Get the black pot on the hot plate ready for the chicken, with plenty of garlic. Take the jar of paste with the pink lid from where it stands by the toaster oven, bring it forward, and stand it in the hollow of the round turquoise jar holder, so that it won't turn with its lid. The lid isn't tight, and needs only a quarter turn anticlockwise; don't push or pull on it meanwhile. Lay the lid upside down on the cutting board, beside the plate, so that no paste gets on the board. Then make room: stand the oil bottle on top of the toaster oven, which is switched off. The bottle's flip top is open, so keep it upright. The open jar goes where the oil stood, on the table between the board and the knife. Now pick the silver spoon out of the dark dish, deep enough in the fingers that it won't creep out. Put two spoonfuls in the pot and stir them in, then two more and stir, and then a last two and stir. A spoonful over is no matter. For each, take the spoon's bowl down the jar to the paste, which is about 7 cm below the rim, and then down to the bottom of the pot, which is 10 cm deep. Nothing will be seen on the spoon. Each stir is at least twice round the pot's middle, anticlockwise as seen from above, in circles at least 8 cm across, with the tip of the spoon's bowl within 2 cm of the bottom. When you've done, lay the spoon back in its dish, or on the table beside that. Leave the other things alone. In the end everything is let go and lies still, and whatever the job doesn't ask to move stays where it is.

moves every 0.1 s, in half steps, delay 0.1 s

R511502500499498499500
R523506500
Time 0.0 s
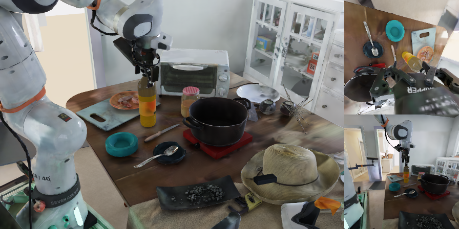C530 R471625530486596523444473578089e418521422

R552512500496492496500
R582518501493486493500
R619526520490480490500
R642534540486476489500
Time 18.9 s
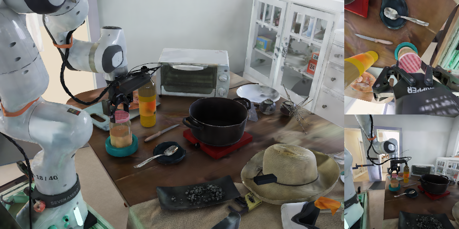C530 R449655511501600500445501417075e419521420

R497496500497494503490
R497496500497494503490
R497496500499494501490
hold
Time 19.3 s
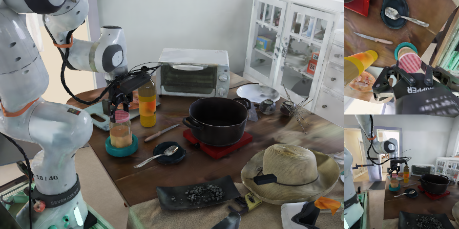C530 R449655511501600500447500415075e419521419

hold
hold
hold
R499498501501502501514
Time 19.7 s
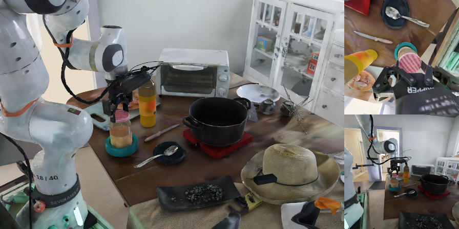C530 R449655511501600499448500415075e419521419

R500498500501502501514
R500498500501502501514
R499498501501502501508
R499494501499500499500
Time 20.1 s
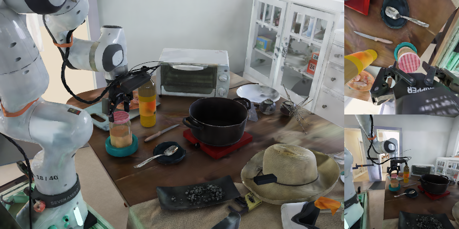C530 R449655511500600499448500415089e419521419

R499490501499498496500
R497478503494494489500
R499466504491492483500
R497460506485488469500
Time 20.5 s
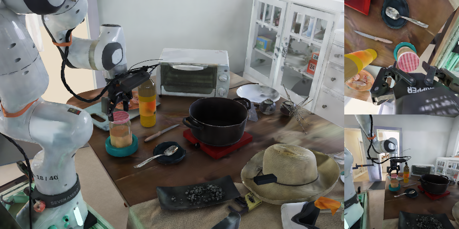C530 R449653511503600497451499413089e418521418

R497456509481486459500
R495466509476486444500
R495476511473486433500
R495492511473486427500
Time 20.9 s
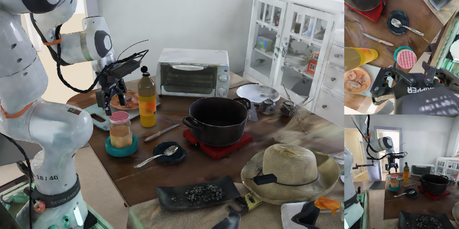C530 R447646510532594485459499409089e415521420

R495506517473488427500
R495518523473490430500
R493526527475492431500
R491532530475492431500
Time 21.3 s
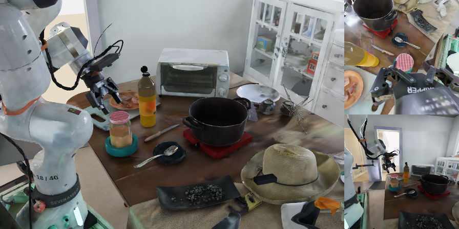C530 R447644509565572476465500406089e414522431

R486536531476494433500
R484540531477494434500
R484544531477494434500
R485548530479494435500
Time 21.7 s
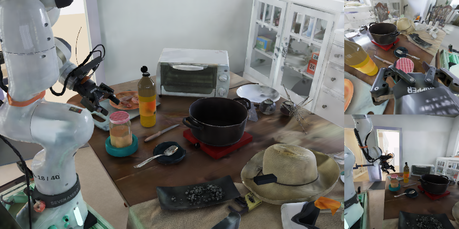C530 R447644509587541471468500405089e414528452

R484552529479494435500
R485552527482496441500
R488552524483496445500
R491550521486496454500
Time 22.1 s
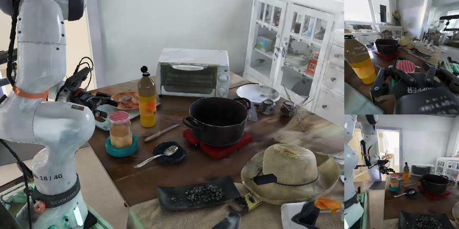C530 R446645510595512470470499405089e413539470

R492546520489496459500
R493540519494496469500
R493536516497498477500
R495532514500498489500
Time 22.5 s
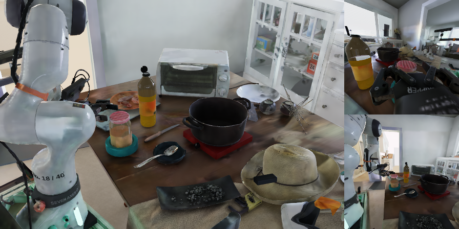C530 R445648511595492471470499405089e410550482

R496528513
R497526511
R497524509
R496524507
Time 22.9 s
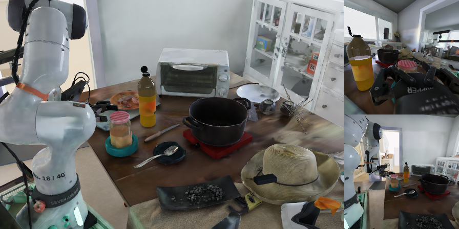C530 R445648512595490470470499405089e409553484

R497524506
R497522503
R497516503
R499510501
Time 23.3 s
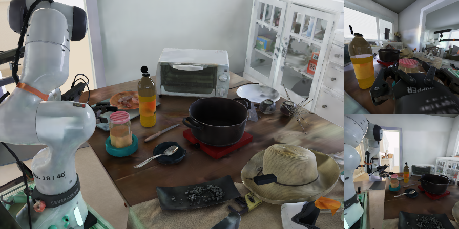C530 R445651513595490471471500404089e409555486

hold
hold
hold
hold
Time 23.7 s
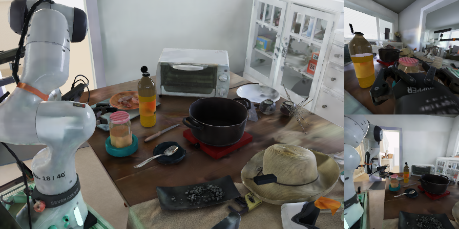C530 R445651513595490471471500404089e409555486

hold
R506500497
R513500496
R524500492
R535500489
R545498485
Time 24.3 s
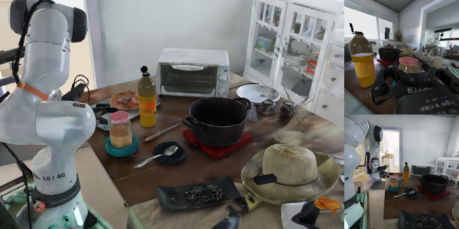C530 R446652513595491472471500404089e409555486

R552496481
R548494479
R542492479
R531490482
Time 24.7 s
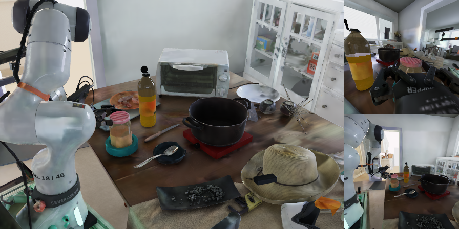C530 R451653512595490471471499404089e411555486

R521490487
R517490488
R513490490
R513492490
